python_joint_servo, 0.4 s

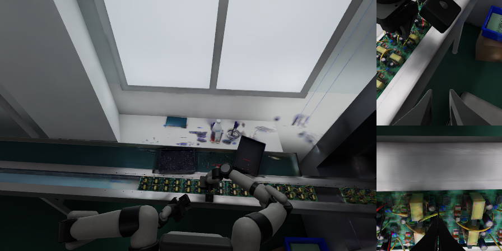R joints -45 40 -62 -97 -50 -41 -66, 389 -72 32, 0 5 -100, 0 100 5, 1. L joints -27 83 -80 -147 26 10 5, 246 28 123, 39 -72 -58, -88 -47 0, 17. Camera -91 16 1161, 65 4 -76, 6 -100 1
right.servo_j([-0.788, 0.696, -1.086, -1.700, -0.871, -0.709, -1.143])
right.gripper.move(0.001)
left.servo_j([-0.468, 1.444, -1.389, -2.564, 0.447, 0.172, 0.094])
left.gripper.move(0.017)

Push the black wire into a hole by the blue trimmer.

right.servo_j([-0.787, 0.696, -1.086, -1.700, -0.875, -0.711, -1.142])
right.gripper.move(0.016)
left.servo_j([-0.472, 1.446, -1.382, -2.561, 0.454, 0.171, 0.088])
left.gripper.move(0.018)
